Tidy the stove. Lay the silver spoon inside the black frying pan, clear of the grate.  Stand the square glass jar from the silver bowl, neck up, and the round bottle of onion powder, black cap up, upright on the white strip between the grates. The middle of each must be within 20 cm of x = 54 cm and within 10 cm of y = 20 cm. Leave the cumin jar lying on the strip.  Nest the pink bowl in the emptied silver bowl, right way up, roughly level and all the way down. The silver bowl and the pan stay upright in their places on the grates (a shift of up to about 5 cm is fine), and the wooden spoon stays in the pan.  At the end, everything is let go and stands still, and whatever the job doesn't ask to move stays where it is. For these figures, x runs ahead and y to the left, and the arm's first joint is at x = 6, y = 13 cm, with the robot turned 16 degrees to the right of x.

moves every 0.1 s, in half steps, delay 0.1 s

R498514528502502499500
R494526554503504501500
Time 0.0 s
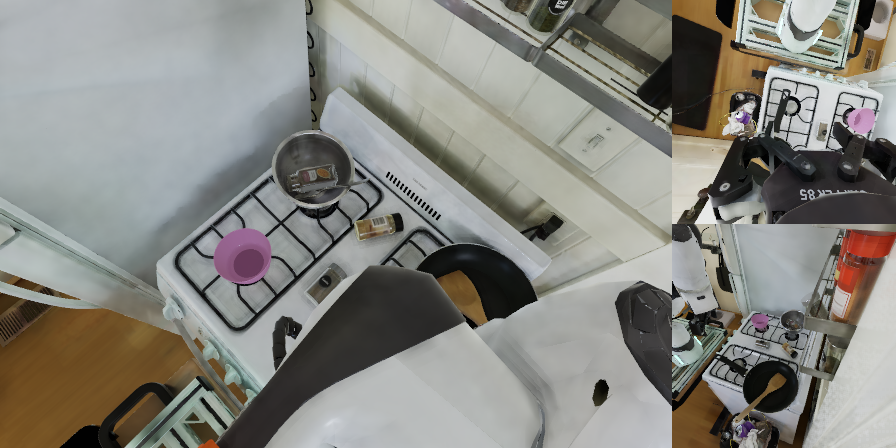C568 R515637249478597491419487557087e441564177

R494530562503506501500
R492538577504510500500
R494540587507514501500
R493542594509518500500
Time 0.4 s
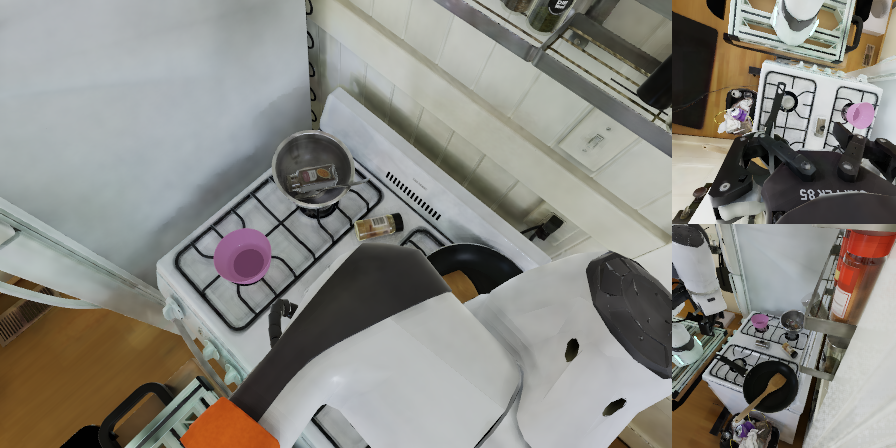C568 R515641257478597493420486558087e443563179

R494532571507514501500
R492532572507516501500
R493532579509520500500
R492536590511522499500
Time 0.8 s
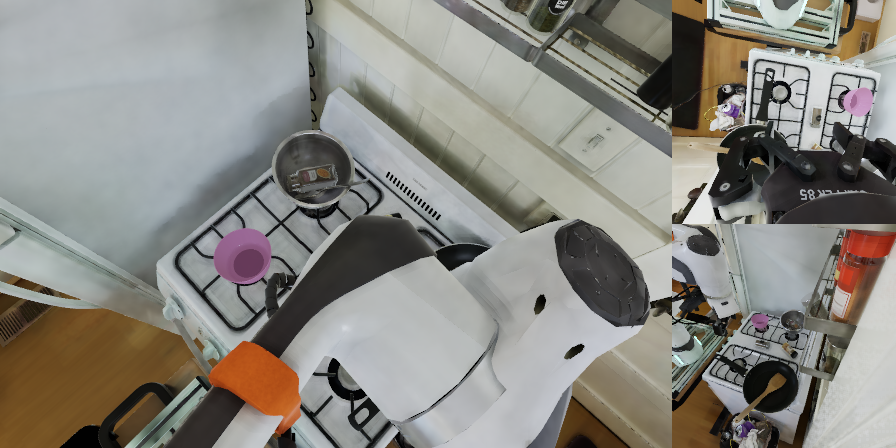C568 R514647267477597498424483563087e447561184

R493528570509518500500
R492532572509518500491
R493532579512522501491
R492536590513526500493
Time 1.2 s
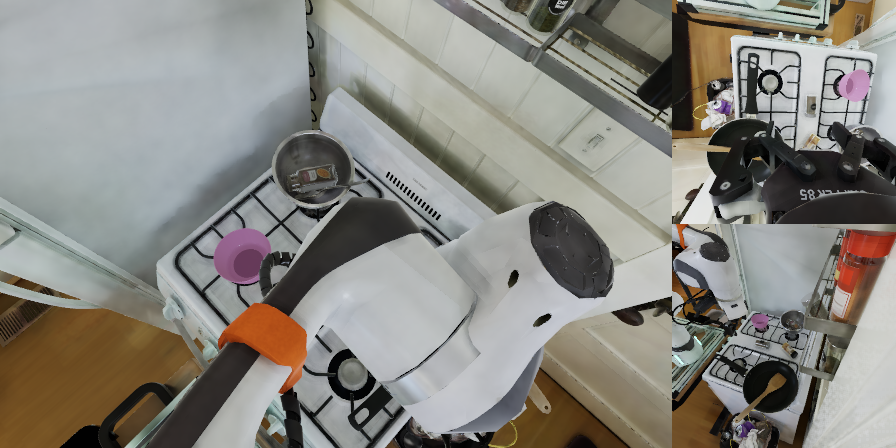C568 R514651278477597504430480568081e450561188

R493528570509520500500
R492530572509520500483
R493532579511524499483
R492536590513528500486
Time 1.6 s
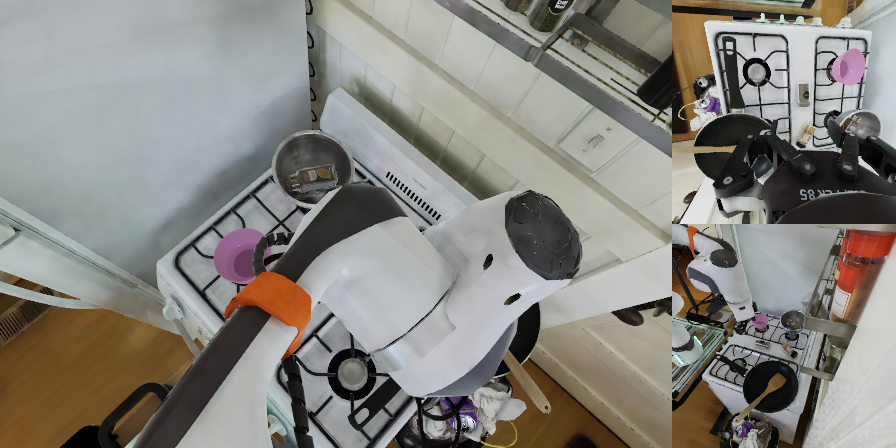C568 R513656288478597511437477574070e453560192

R492540595513528500479
R491542597513528500483
R493542598513530500483
R493542598513530500483
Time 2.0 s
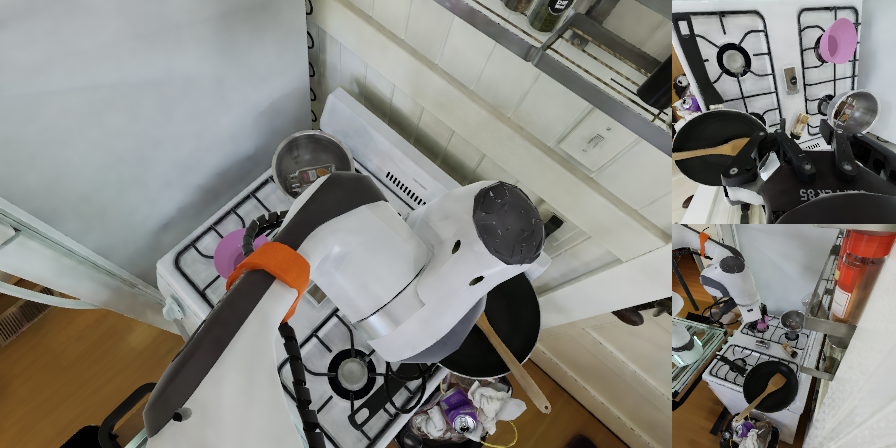C568 R512662302481596521446472580049e456560197

R493542598513530500492
R493540598513528500494
R494538600513528500500
R495538602513526500500
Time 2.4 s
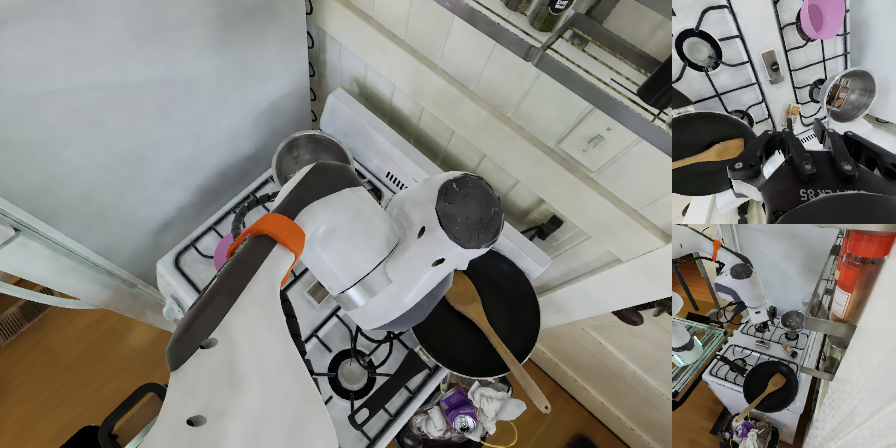C568 R511668315485595529457467584036e460560204

R497536605513526500500
R499524582510520502500
R500524584510518502500
R503522587510518502500
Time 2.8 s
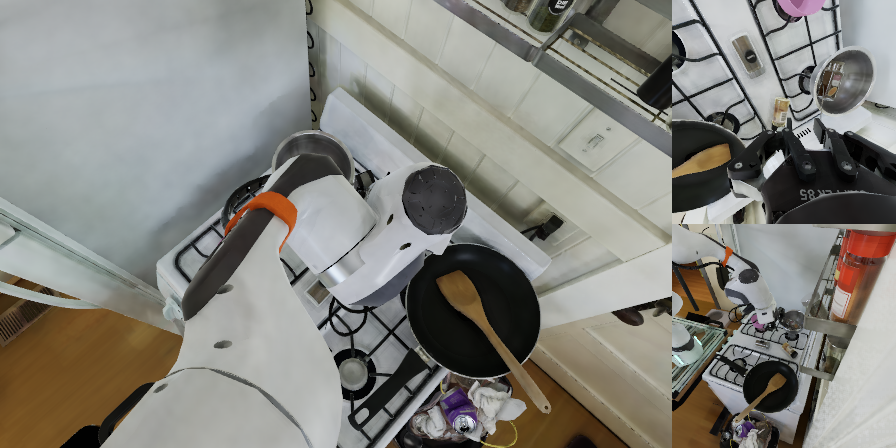C568 R510674326490593535466463586037e464561212

R502522590510518502500
R500518575508514503500
R499516569508512503500
R501512564505512502500
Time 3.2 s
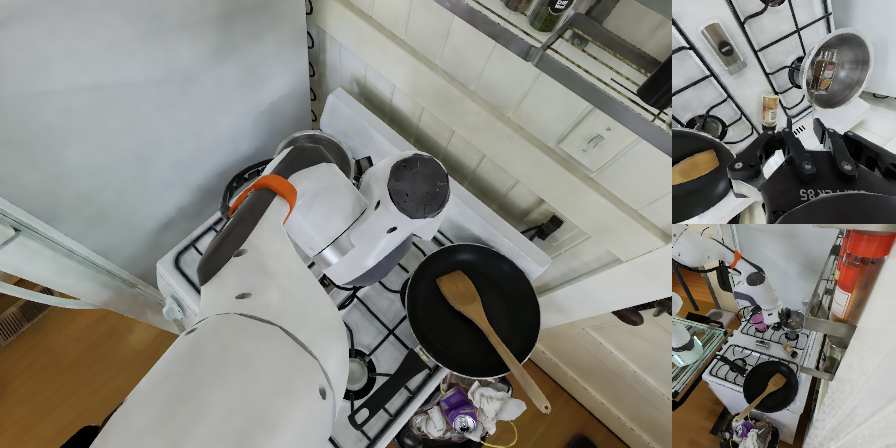C568 R510678336492592539471461587037e468563219

R501510559505510502500
R501508553505508502500
R501504544504506500500
R503504539504506500500
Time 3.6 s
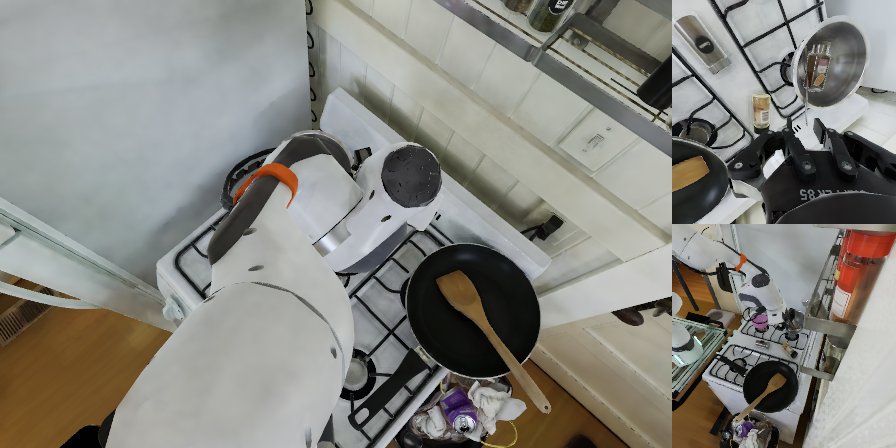C568 R510680342493591541475459588037e470565224

R501502535504506500500
R501502535504506500500
R501502535503506501500
R501502535
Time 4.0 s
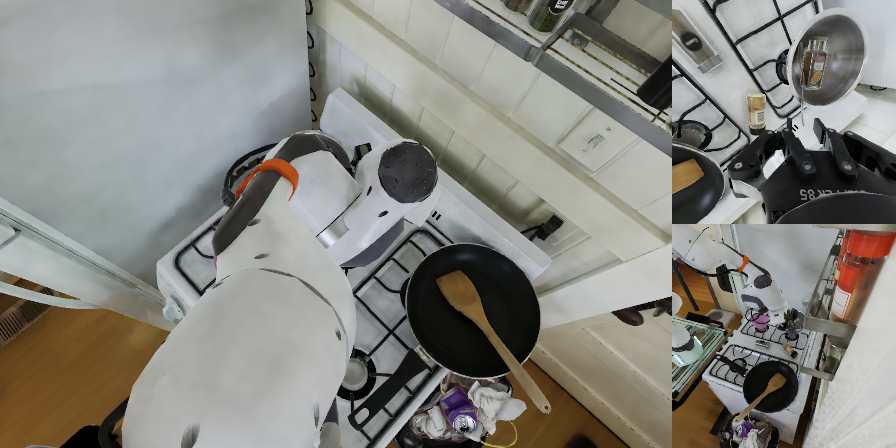C568 R510681345494591542476458588037e471566226

R501500530
R502498523
R502498519
R503496516
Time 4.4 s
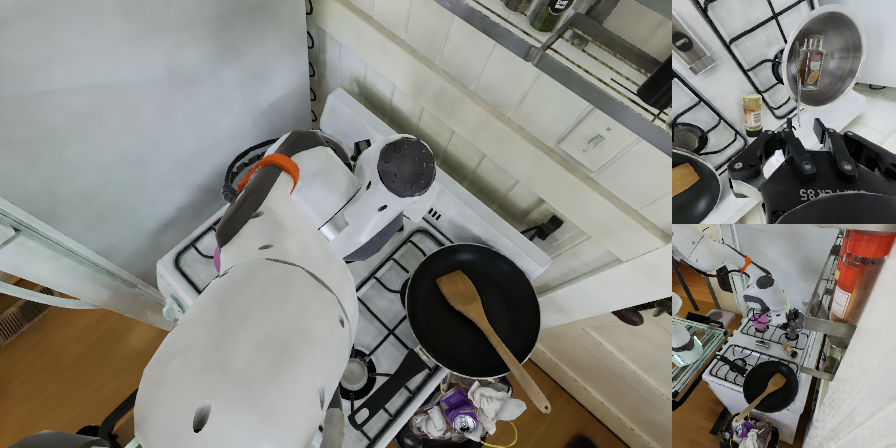C568 R510682347493590542478458588037e472567228

R502496514
R502494514
R501496513
R502498508
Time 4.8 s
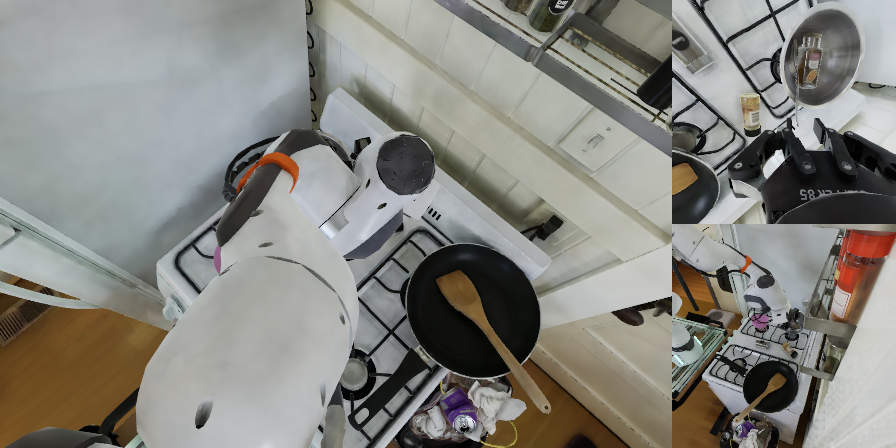C568 R510682348494590542478457588037e472567228

R502500504
hold
hold
hold
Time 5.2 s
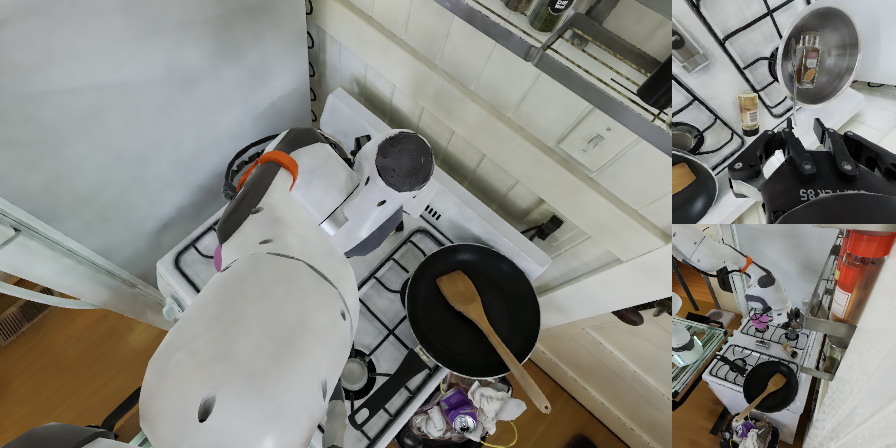C568 R510681349494590543478457588037e472567229

hold
R499518507501502497500
R498538514
R495552518499504498500
R495562518
R497554517
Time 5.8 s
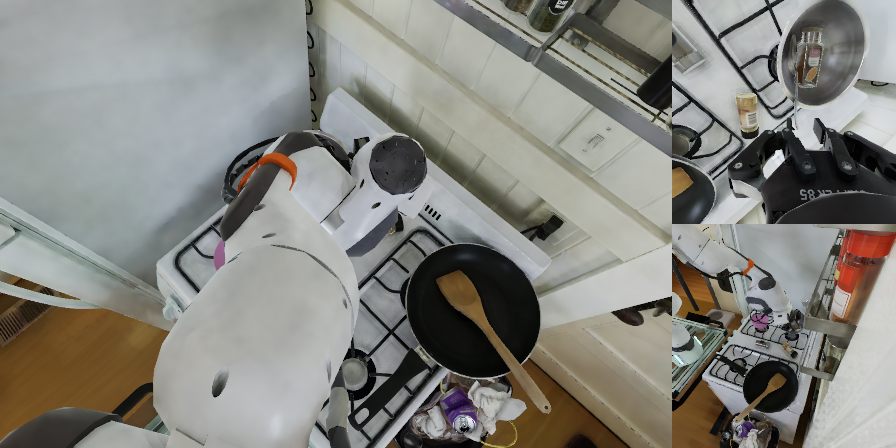C568 R510686350496590543479457588037e473569231

R501544515
R501532513
R501524511
R500514509
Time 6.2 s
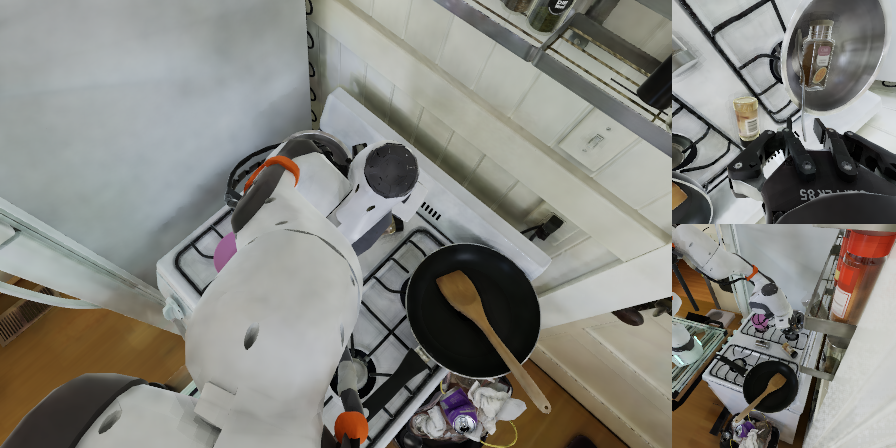C568 R510693352496591542480458588037e475571236

R498506505
R497500504502500499464
R497498504502498499464
R496498502503498501467
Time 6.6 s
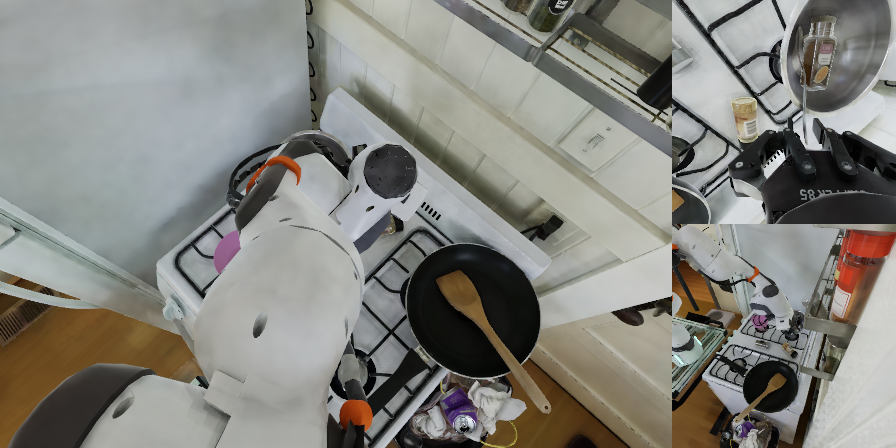C568 R510694353497590542480458588029e476572237

R498500501501498502476
R498500501501500502486
hold
hold
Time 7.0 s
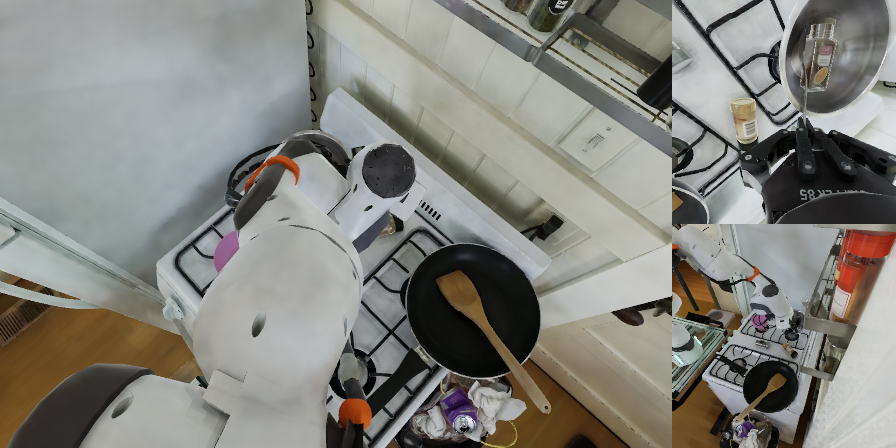C568 R509694353496590543480458588004e476572237

hold
R505490497
R510480498
R516464497
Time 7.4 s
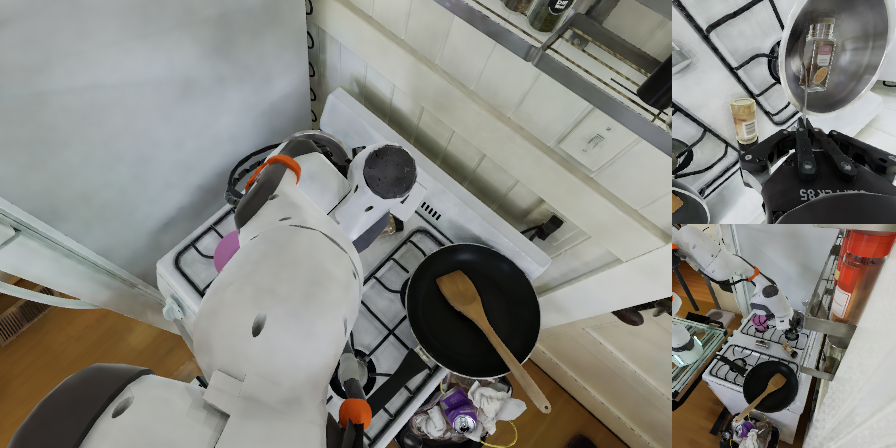C568 R510694353496590543480457588004e476572237

R522448494
R529422491
R537402485
R542390480
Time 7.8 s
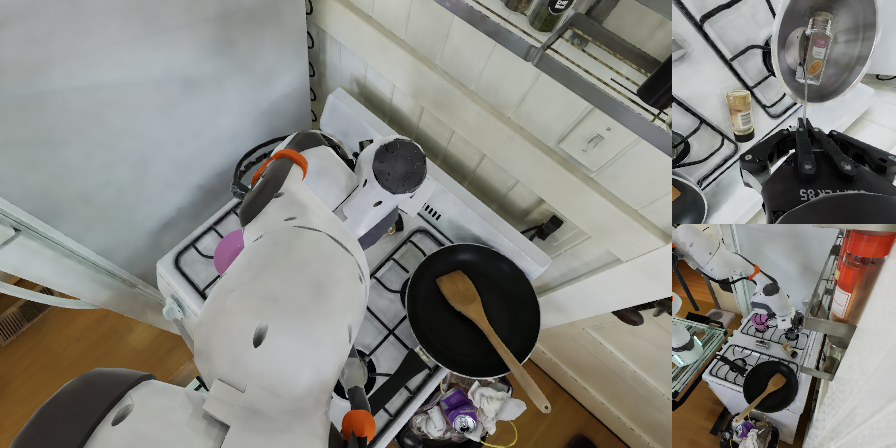C568 R513689355497589545481456587004e476571236

R544386477
R528418476495498498497
R513452476493498499497
R500482476491498500497
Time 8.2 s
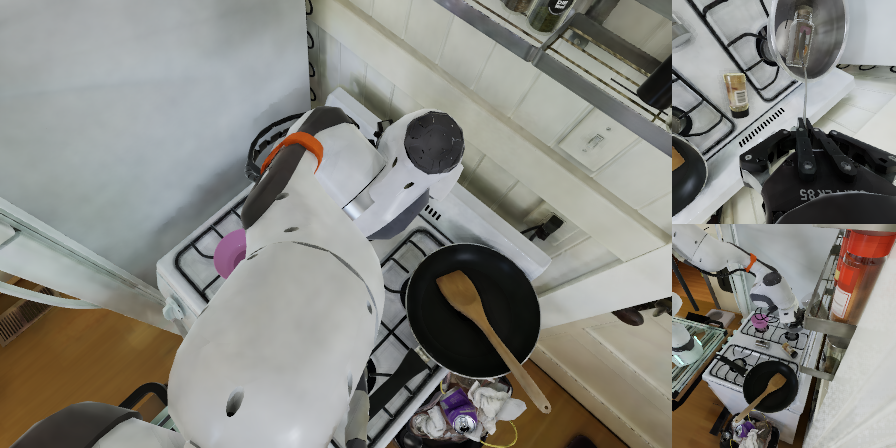C568 R520674355497589546480454587004e475568230

R494498478492500502497
R497500479492500502497
R497500479492500502497
R499498483494502501497
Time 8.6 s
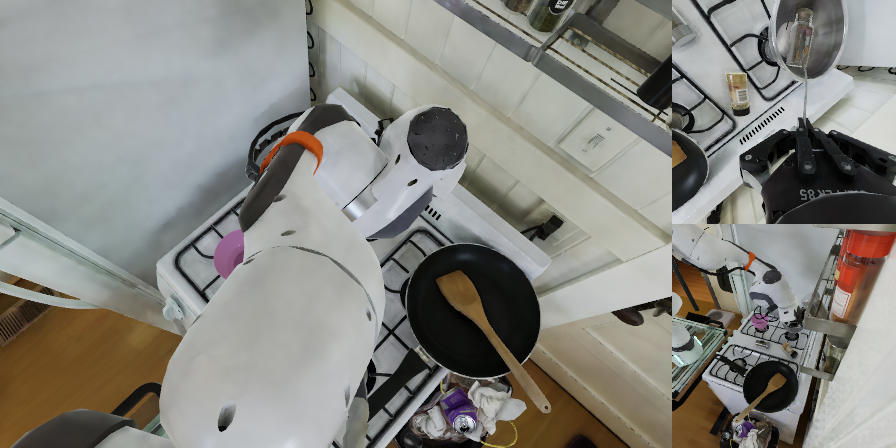C568 R520673354496589545479455587004e474568229

R499494487
R498492492
R496494495
R496498495
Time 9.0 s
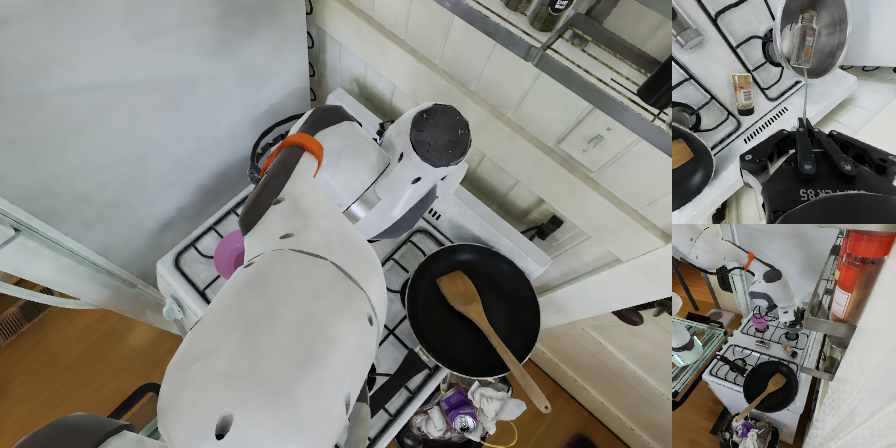C568 R520673353496590543480457588004e474568229

R496502497
R496504497
R498504496
hold
